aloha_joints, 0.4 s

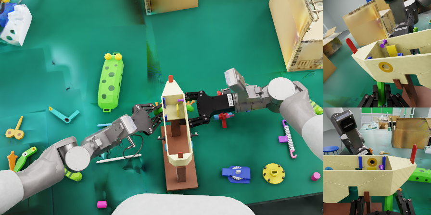R joints 62 26 -100 -38 82 -35 73, 485 -27 112, -5 99 -13, 100 6 1, 60. L joints -59 46 104 -84 -38 -29 6, 494 32 105, 52 -84 -15, -81 -43 -39, 15. Camera 7 -6 1010, 48 3 -88, -4 -100 -6
[-1.028, 0.800, 1.821, -1.472, -0.672, -0.502, 0.100, 0.21, 1.085, 0.454, -1.753, -0.669, 1.433, -0.603, 1.270, 0.85]

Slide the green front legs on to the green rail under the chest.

[-1.027, 0.828, 1.824, -1.500, -0.664, -0.503, 0.109, 0.51, 1.085, 0.464, -1.756, -0.689, 1.412, -0.646, 1.246, 0.74]
